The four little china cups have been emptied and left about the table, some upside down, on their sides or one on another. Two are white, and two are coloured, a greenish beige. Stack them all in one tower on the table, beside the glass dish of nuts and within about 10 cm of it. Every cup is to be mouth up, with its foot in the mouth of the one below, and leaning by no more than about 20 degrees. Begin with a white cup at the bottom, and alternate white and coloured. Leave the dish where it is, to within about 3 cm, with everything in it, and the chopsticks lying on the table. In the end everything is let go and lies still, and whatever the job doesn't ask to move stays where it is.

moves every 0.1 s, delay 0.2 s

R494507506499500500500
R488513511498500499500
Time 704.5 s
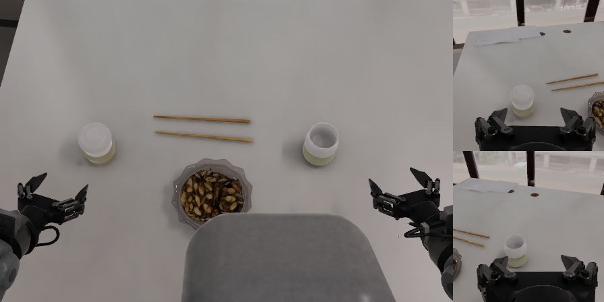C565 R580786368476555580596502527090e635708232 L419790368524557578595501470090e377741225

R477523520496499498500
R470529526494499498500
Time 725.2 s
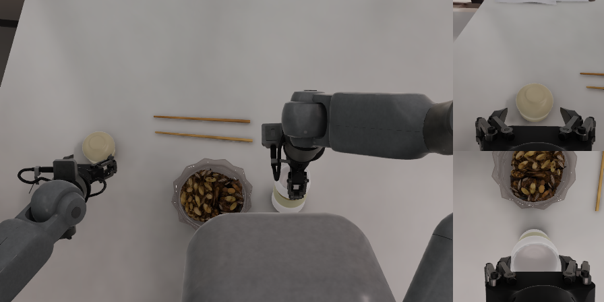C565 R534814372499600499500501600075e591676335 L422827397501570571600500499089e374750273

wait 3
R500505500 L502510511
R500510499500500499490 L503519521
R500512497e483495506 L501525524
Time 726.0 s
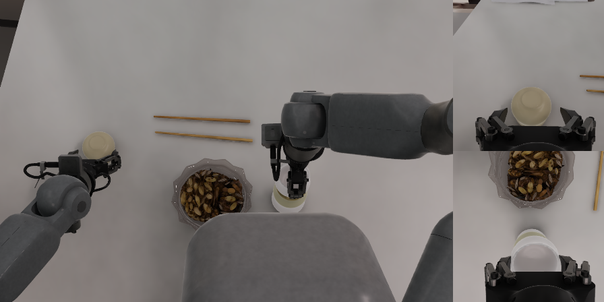C565 R533817372499600499501501600075e588676336 L423833404502570572600499499089e379755277

R501503501 L496516514e507502516
R500502500e484489502 L497509509e502497512
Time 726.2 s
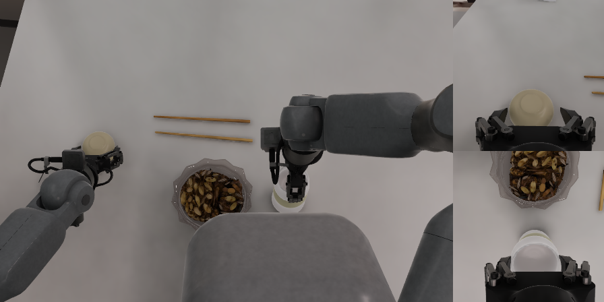C565 R534818372500600499501501600075e586675337 L423836407502570572600499499089e381756280

Re480485503 L499505505
R503500501501499499515 L500502501499500500460
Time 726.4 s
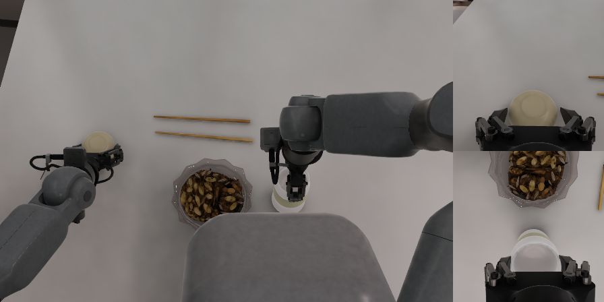C565 R533819372499600498501502600075e583674338 L422839410501570572600500499089e382757283

R502500500501500499515 L500501500499500500460
R501500498500500500513 L499500500500500500460
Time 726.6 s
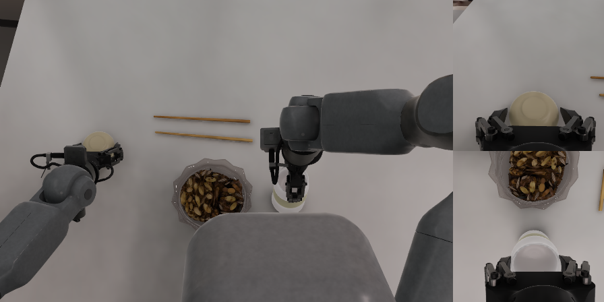C565 R533819373500600499501501600075e581672338 L423840411501570571600500499084e382757284

R499501498499500500505 L500500500500500500460
L500501499500500500460
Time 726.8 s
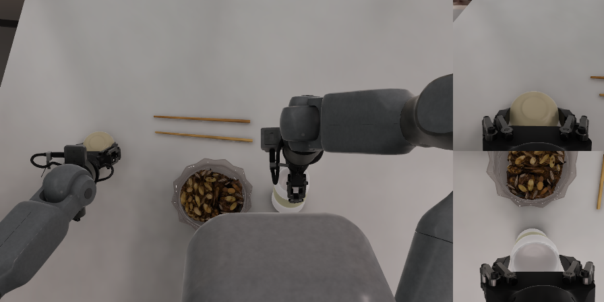C565 R534819373500600500501500600088e580672338 L423840411501570571600500499076e383757284

L499501499500500500460
hold
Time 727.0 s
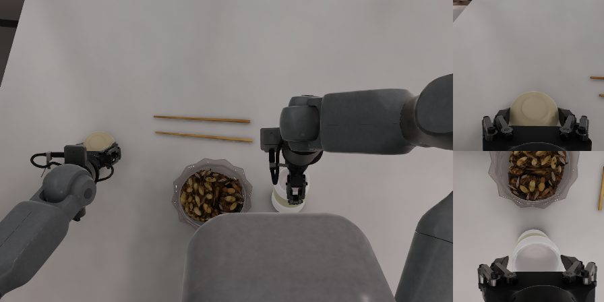C565 R533819373500600499500501600088e580672338 L423840411501570571600500499076e383757284

R501487500 L500488500
R500474500 L500476500
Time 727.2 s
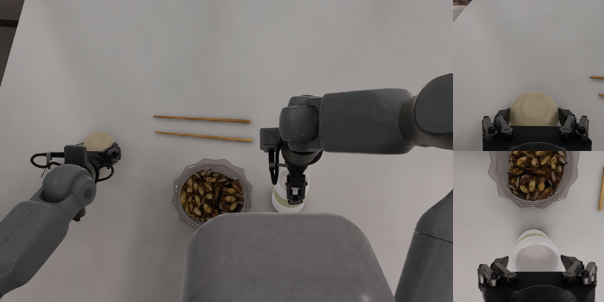C565 R534819373500600499501501600088e580671338 L423840411501570571600499499076e382756284

R500460502e492463485 L504470502500500492490
R499454503e489458481 L508472502500500484490
